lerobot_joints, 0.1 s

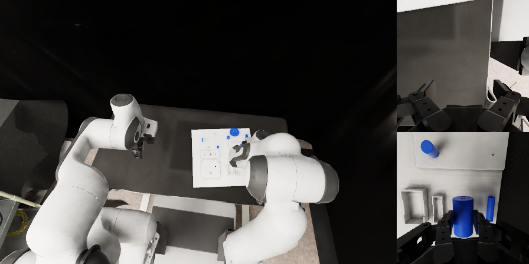R joints 21 7 -23 -155 6 160 -63, 399 -276 64, -2 -1 -100, 18 -98 0, 30. L joints 0 -40 0 -153 0 112 45, 327 250 316, -2 -1 -100, -100 0 2, 85. Camera -81 -23 1156, 53 4 -85, 10 -100 2
{"right_j1.pos": 20.7, "right_j2.pos": 6.6, "right_j3.pos": -22.7, "right_j4.pos": -155.1, "right_j5.pos": 6.1, "right_j6.pos": 160.2, "right_j7.pos": -63.3, "right_grip.pos": 35, "left_j1.pos": 0.3, "left_j2.pos": -40.4, "left_j3.pos": 0.2, "left_j4.pos": -153.4, "left_j5.pos": -0.4, "left_j6.pos": 112.0, "left_j7.pos": 45.3, "left_grip.pos": 100}

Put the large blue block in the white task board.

{"right_j1.pos": 25.4, "right_j2.pos": 0.4, "right_j3.pos": -22.3, "right_j4.pos": -155.9, "right_j5.pos": -1.1, "right_j6.pos": 152.4, "right_j7.pos": -50.1, "right_grip.pos": 0, "left_j1.pos": 0.3, "left_j2.pos": -40.4, "left_j3.pos": 0.2, "left_j4.pos": -153.4, "left_j5.pos": -0.4, "left_j6.pos": 112.0, "left_j7.pos": 45.3, "left_grip.pos": 100}
